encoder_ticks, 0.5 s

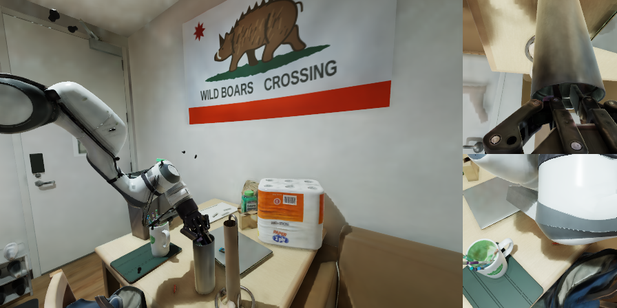R joints -13 25 14 -112 -61 126 120, 629 -129 181, 11 -63 -77, 98 18 0, 20. Camera 224 -624 575, 74 66 -11, 67 -75 -2
1902,2334,2204,774,1352,3480,3411,20

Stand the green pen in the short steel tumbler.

1901,2327,2204,768,1353,3481,3410,21
